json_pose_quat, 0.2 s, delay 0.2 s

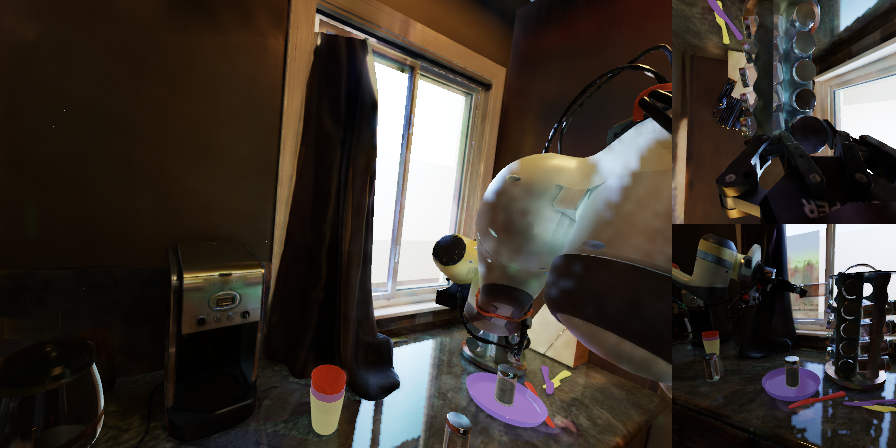R 507 -205 290, 31 -87 -39, 94 33 1, 45. Camera 38 563 501, 87 -49 -8, -48 -87 9
{"arm": {"position": [0.507, -0.205, 0.290], "rotation": [0.454, 0.482, 0.679, -0.318], "gripper": 0.045}}

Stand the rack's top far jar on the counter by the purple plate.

{"arm": {"position": [0.503, -0.202, 0.290], "rotation": [0.449, 0.481, 0.683, -0.318], "gripper": 0.005}}
